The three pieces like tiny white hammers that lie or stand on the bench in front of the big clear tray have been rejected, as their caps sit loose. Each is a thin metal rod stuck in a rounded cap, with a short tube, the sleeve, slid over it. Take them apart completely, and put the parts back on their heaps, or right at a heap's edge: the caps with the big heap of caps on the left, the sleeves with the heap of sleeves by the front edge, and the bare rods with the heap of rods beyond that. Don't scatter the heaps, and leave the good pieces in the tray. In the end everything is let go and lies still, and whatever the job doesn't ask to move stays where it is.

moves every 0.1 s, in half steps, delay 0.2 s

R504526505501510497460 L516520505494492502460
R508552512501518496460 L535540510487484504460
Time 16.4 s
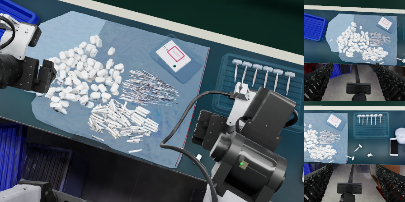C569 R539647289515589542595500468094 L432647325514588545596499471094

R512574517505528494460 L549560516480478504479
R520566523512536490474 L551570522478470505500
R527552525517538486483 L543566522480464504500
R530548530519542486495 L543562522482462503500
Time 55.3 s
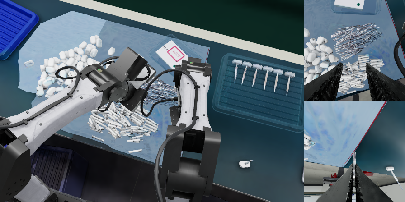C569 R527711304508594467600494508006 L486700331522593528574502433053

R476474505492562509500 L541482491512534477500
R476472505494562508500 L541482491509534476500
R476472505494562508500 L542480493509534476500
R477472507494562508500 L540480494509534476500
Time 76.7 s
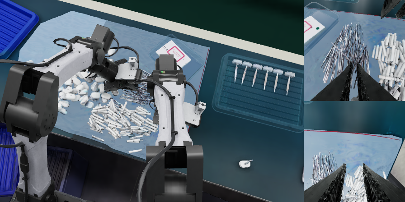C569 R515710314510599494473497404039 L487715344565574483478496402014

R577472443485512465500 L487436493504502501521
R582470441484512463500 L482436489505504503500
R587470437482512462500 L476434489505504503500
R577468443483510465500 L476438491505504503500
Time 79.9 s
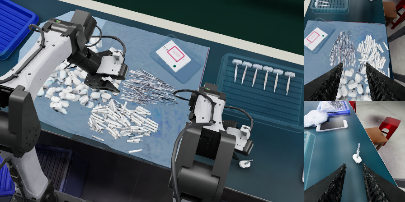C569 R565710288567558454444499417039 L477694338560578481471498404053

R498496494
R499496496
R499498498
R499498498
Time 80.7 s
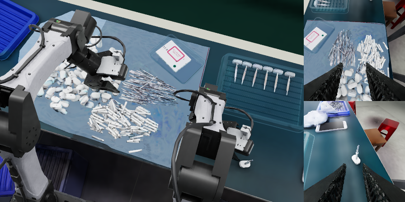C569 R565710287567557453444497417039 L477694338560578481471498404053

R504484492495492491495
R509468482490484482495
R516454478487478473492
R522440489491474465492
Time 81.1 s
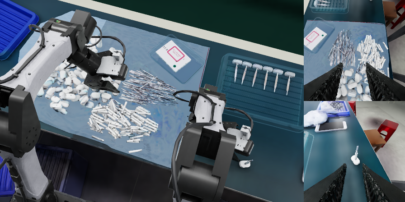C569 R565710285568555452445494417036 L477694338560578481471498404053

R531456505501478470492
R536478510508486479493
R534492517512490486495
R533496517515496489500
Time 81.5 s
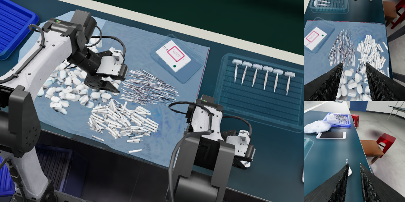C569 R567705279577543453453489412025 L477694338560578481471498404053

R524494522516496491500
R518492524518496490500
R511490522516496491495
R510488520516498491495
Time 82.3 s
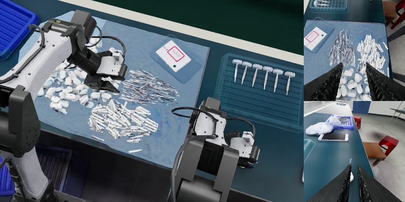C569 R571706279580541456455491411014 L477694337560578480471498404053

R503496510507500496495
R502500506504500499495
R501502502500500500495
hold
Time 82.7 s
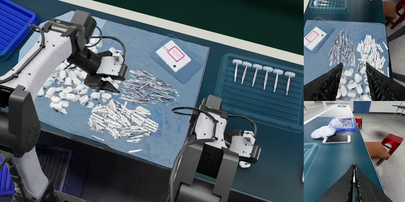C569 R572704281581541458455497411003 L477694337560578480471498404053

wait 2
R505504496503500510506
R511504495508500519500
R518508490514500533500
R517514488520498544500
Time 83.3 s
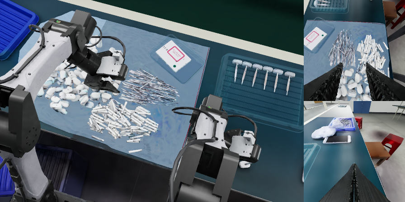C569 R572704281581542458455497411002 L477694338560578481471498404053

R516522491520496552500
R511530496522492558500
R509534501523490560500
R509530508527490559500
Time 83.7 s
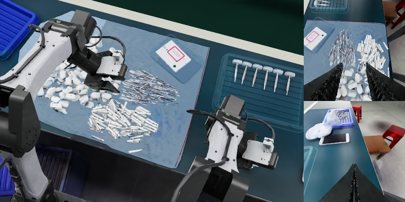C569 R578703277572557460452499412002 L477694338560578481471498404053

R507532517530488562500
R505530522532488561500
R502526520531488559500
R497526518529488560500
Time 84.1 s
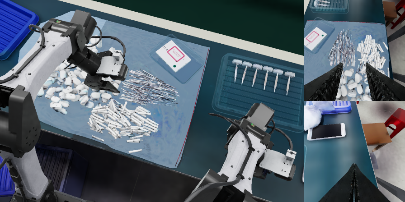C569 R582706274555577466451496413002 L477694338560578481471498404053

R492532515528486563500
R490540514526486565500
R483548514525486568500
R479548513527488567500
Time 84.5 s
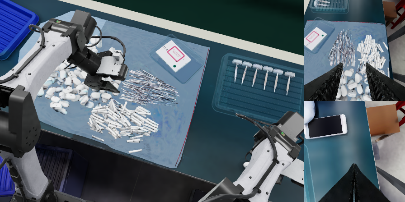C569 R587706273537590479452499412002 L477694338560578481471498404053

R476544516529488566500
R472542519531488566500
R470542520531488568500
R467540521531490568500
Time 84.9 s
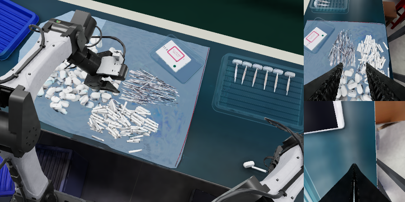C569 R591711271511599491454497411002 L477694338560578481471498404053

R457514524530492564500 L508502498
R448486527528492558500 L517504493
R423464543528492556500 L530506489
R404458555527492554500 L540506486
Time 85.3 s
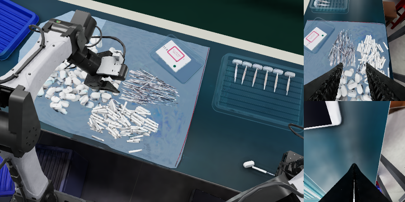C569 R592715271491600499456495410002 L477694337560578481471498404053

R411476544521494548500 L538498486
R405488550516494543500 L538496488
R401492564513492536500 L537492491
R391490575514490531500 L540492488
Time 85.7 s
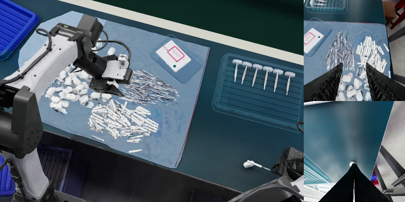C569 R586709274476597507458496409002 L480697336560578479470497405053

R404492563511494528500 L536490489
R404490555509500529500 L536486489
R405480557510502524500 L537484491506496500500
R396478562510502524500 L540486488506496500500
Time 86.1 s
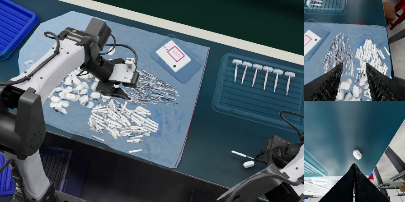C569 R575710284468594507467496406002 L485699334559577478470496405053

R408478554510502520500 L534482489506496500500
R411480559510504518500 L534480494506496500500
R411486559509506516500 L534480494508496500500
R407488566509506514500 L539482490508496500500
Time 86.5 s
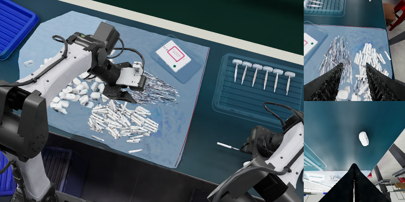C569 R565709290464593506471494405002 L489700331559577478470495405053

R420488560510506514500 L533482492508496500500
R421488562510506514500 L534480494508496500500
R419490563510506514500 L534480496508496500500
R410490568509506514500 L539480492508496500500
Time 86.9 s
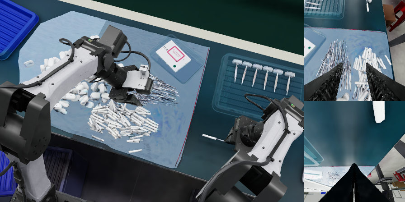C569 R555708297463593504473494404002 L494701329560577477470495405053

R420490558509506514500 L534480494509496501500
R418488559509506514500 L532482494509496501500
R417488557509506514500 L529482497509496501500
R408488562509506514500 L530486497509496501500
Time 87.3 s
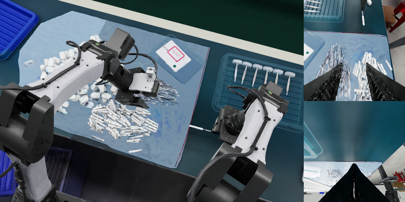C569 R546709305463593504475494403002 L498701327560577477470495405053

R418488553509506514500 L527486498509496501500
R417488555507506515500 L527488498509496501500
R420488554507506515500 L525488499509494503500
R426488550507506515500 L523488499509494503500
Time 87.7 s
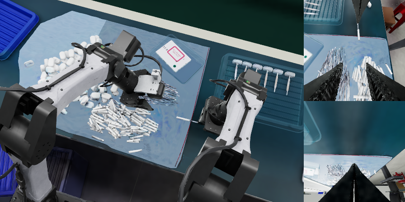C569 R536709312464593504476495403002 L502701326560576477470494405053

R442488543507504517500 L527502498509496503500
R462488533507506517500 L527510500509496501500
R475488527507506517500 L528518502509496501500
R477492522507506515500 L528520504509496501500
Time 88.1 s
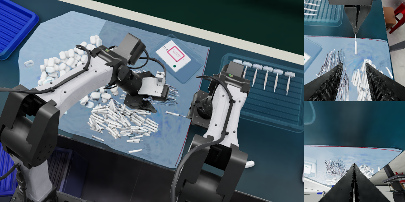C569 R529709316464593504476495403002 L504703324560577477470495405053

R477492520507504515500 L527520506509496501500
R477492520507504515500 L521518506508496504500
R478492517505504515500 L518520505506496505500
R481494514504502511500 L518524505504496505500
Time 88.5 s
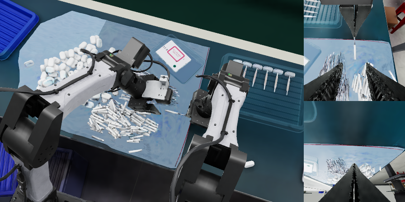C569 R528709317463593505475495403002 L507704324561576478470497405053

R486500509502500508500 L518528503504496505500
R492506500 L520530502502496506500
R496508499 L519526500504496505500
R499508496 L516520504504496505500
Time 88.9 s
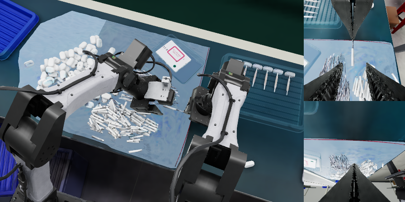C569 R527707319459591509473497404002 L509706324561576479470497405053

R499508496 L512516505504496505500
R499504496 L510512505504496505500
R501502496 L510512505504496505500
R501502496 L510512505504496505500
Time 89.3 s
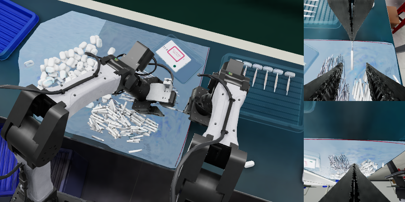C569 R527707319458590508473497404002 L510707323561576479470497405053

R501502496 L508512506504496505500
R499502496 L508510504504496505500
R501502496 L506506505
R501502496 L503502503
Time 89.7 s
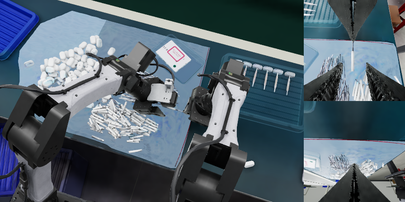C569 R527707319458590509473497404002 L510708323560577480471498404053

R499502496
R499502498
R499502496
R501502497
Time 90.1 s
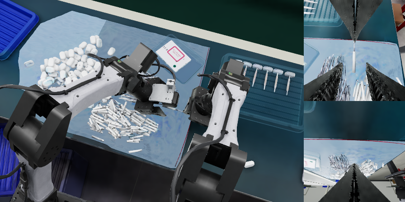C569 R527707319458590509473497404002 L511709324560578482473498404053

R501502497
R499502496498500501509 L504502499500502500495
R499502496 L510504497500502500495
R499502498 L510502497499502498495
L508498500499500498495
L505494503501500497495
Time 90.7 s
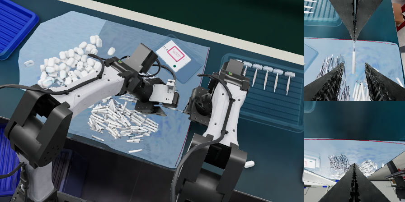C569 R527707319458590508473497404002 L511710323559578481472498404048

L503494503501500497495
L503494503501500497495
L503494503501500497495
L503496501499500498495
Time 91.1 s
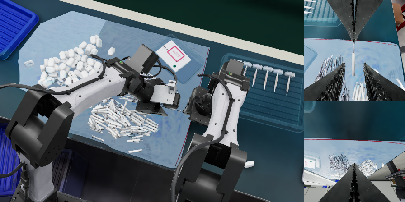C569 R527708319458590508473497404002 L512710323559578481472498404042

L503496501500500500495
L503496501500500500495
L503496501500500500495
L503496501500500500495
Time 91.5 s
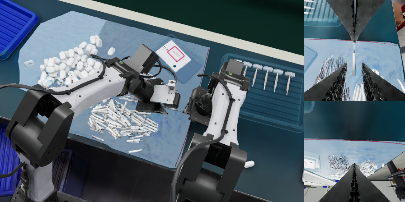C569 R526708319458590508473496404002 L512710323559578481472498404034

L503496501500500500495
L503496501500500500495
L503496501500500500495
L500498500500500500495
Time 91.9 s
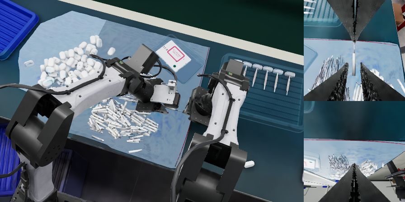C569 R526708319458590508473496404002 L512710324560578481472498404028

L499500498500500500495
L499500498498500501495
L499500498498500501495
L499500498500500500495
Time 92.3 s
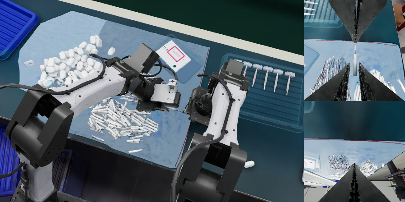C569 R526708319458590508473496404002 L512709324560578482472499404020

L499500498500500500495
L499502498500500500495
L497502499500500500495
L497502499500500500495
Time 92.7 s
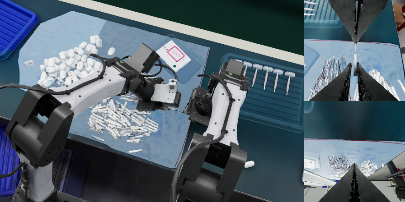C569 R526708319458590508473496404002 L512709324560578482472499404014

L497502499500500500495
hold
hold
hold
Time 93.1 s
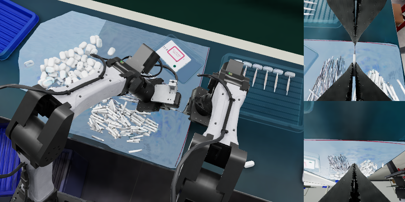C569 R526708319458590508473496404002 L512709323560578481472498404006

hold
R502500499 L494502502500500500509
R506500498 L489502504
R510500497 L481504506
R513498496 L474504504
R515498495 L469504508
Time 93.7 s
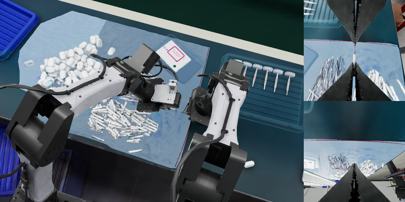C569 R526708319458590507473496404002 L512709323560578481472498404006

R518496497 L466502511
R520494498 L464500513
R525494499 L464498513
R527494498 L463498516
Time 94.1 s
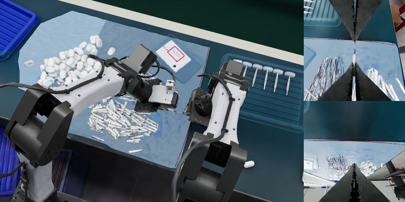C569 R526708318457590506474495403002 L511710323560577479472497404006

R526494496 L461496516
R524494497 L464496513
R520494496 L469494509505500503500
R518494497 L473494508506500505500
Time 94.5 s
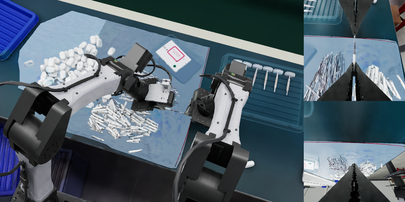C569 R528708318457590507474495404002 L508711324561576479472497404006

R516494497 L477492507506500505500
R516494497 L479492507506500505500
R516494497 L479492507506500505500
R514496498 L481492506
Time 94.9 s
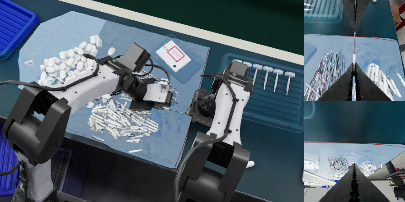C569 R528708318457590507474495403002 L507711324561576479471497404006

R506498500 L487490504
L497490497
R499500504 L504492492
R499500504 L506496494
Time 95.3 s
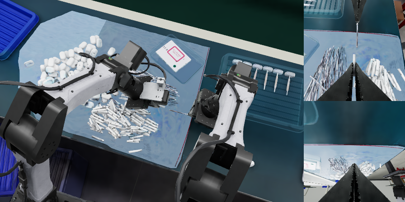C569 R530708317457590507474495404002 L504711326559578482473498404006

R499500504 L506498494
R499500504 L505498496
R499500504 L503498497
R499498504
R499500504
R499500504
R501500504
R501500504
R489500531501500496507 L491500492499498498507
R476502558500500492500 L481500487
R464506578499502490500 L469500480500498500500
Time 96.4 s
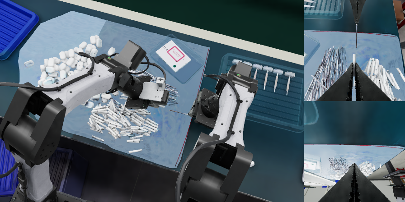C569 R530708317457590507474495404002 L504710326559579482472499404006

R455512579495504489500 L468494485
R460514573493508490500 L463494488504496499500
R456516566493510492500 L460498492506496498500
R446516554492510494500 L459502490506496500500
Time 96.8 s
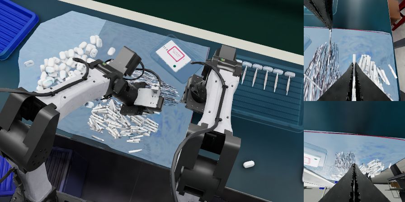C569 R523708332463593508478499403002 L498710320558579480473496404006

R440520544491510497500 L462502491506498500500
R443530539491510499500 L465504496506498500500
R449540531492510500500 L468506499508498500500
R472544517492510500500 L478518505508498500500
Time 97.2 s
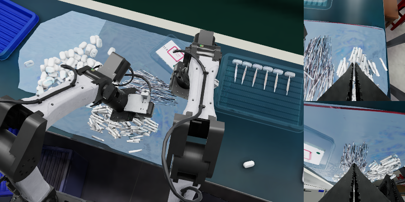C569 R515709340465594507477499403002 L492711316557580481474495404006

R489544512496508499500 L491526511508498500500
R501534510499508498500 L499526517508498498500
R503528510501506497500 L502524520508498498500
R503526503500506500500 L500520521506498500500
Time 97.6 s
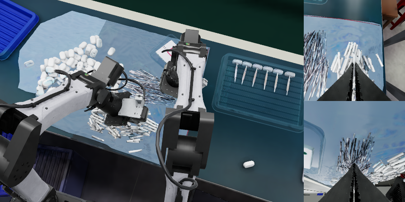C569 R509714342465594504476495403002 L489712314557580481475495403006

R501526497498506501500 L500518519
R500526494496506499514 L499518517504498501514
R498522494496504499511 L499518517504498501509
R500520494496504499506 L498518515
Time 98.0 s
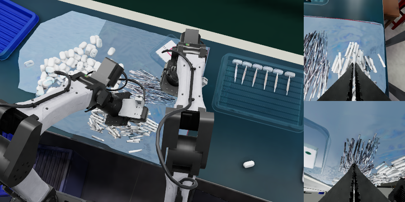C569 R510715344466594507476498403006 L489713314558579482475497403011

R502520493496506501500 L498518515
R502518493496504501500 L497518511
R499512496 L496518508
R498506501 L497514503
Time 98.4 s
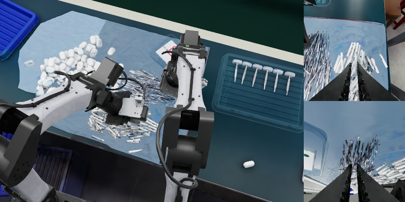C569 R510717343466594506474496403013 L489713316559579484475499403015

R500486500 L499488503
R499468498 L498462501
R510448486497498499532 L485438505501500502540
R521428475496496495532 L474414510501500502540
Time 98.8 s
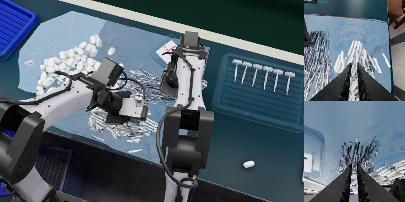C569 R510717343466594506474497404013 L489715316558580484475499403015

R539428457495492491519 L450406515502500499540
R556428439496490489500 L433410514501502497540
R569424431500486485500 L421424508497504499530
R551428440503488489500 L446442494496506499511
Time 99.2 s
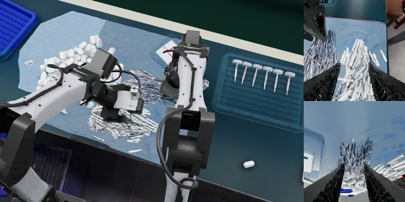C569 R512715341467594503474494404045 L484707320558580486477499403073

R548436439500486487500 L448442489497506497500
R546446433500482487500 L445440490497504497500
R557448422498482486500 L431430500499500496500
R547448435498484488500 L448434501
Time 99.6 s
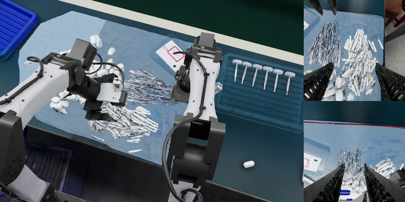C569 R520710334472596502476495403045 L473704323556582486478498403093

R549450437500484487500 L448438495501494496500
R548458433500482485500 L443444492499488496500
R557466422499482484500 L429444501499480498500
R551464440502484487500 L446448500499484498500
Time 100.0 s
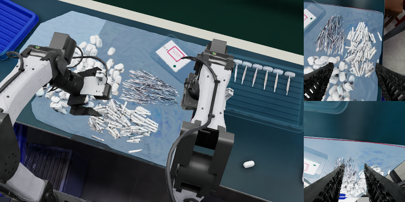C569 R528708325478597498481494402045 L461699327556582489483498401093

R552464446504484484500 L448450501499484498500
R555468447505482484500 L442450501500482500500
R562472437505480482500 L426448506501476502500
R553470454507484483500 L444450503501480502500
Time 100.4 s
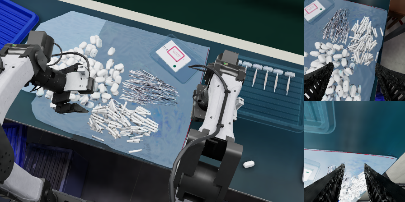C569 R535708317482598495484492402045 L452697329557582495493498400093

R556470458509482482500 L446450502501482502500
R558472457511480480500 L442450501501480502500
R567476446508480479500 L426450506499476503500
R558472459509484481500 L442456501499480503500
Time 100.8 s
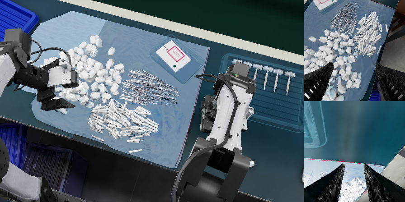C569 R543710308487599492489491401045 L439694333557582503508499400093

R559472461509482481500 L446458502497482503500
R560474458510480478500 L444462501494480502500
R569476445508480479500 L429460507494474502500
R558472459509482481500 L444470501494480502500
